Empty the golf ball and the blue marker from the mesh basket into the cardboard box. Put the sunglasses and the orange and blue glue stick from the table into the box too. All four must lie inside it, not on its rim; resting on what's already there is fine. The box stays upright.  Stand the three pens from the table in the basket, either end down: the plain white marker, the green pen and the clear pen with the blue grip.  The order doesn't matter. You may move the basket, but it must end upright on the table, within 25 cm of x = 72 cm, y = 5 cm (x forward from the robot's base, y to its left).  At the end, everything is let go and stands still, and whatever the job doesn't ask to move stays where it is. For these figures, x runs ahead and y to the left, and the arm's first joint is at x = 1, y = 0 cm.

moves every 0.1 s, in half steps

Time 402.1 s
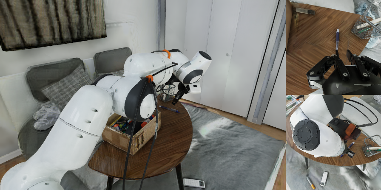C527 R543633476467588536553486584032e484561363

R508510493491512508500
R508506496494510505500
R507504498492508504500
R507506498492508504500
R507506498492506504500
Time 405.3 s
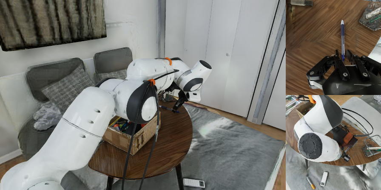C527 R543645473466589532558493581032e485564365

R500520513507500498500
R498514513506500499500
R498508513507500500500
R499506512508500499500
R500506513508500499468
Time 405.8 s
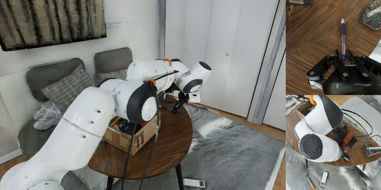C527 R543647473467589532558492581031e485564365

R499506512507500500468
R497504510504500501471
R497504508504500501481
R499504504503500500491
R499504502502500501491
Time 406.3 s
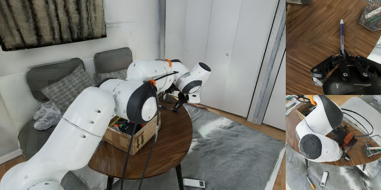C527 R543647475467588535558490581009e485564365

R498504499500500500491
R500504497
R500504497
R500504497
R500504497
R500504497
R500504497
R500504497
R500504497
R500504497
R500504497
R500504497
R500504497
R500490497
R498474499
R497438510502496494491
R495402524504490488491
R495368539511476468491
R494348548515464454491
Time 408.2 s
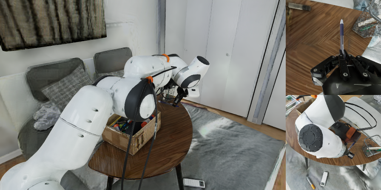C527 R543636479471588538552481584009e483561364

R494354551518456441491
R494366548515452434491
R496382542513450430491
R498392536509448429491
R500394533505448428491
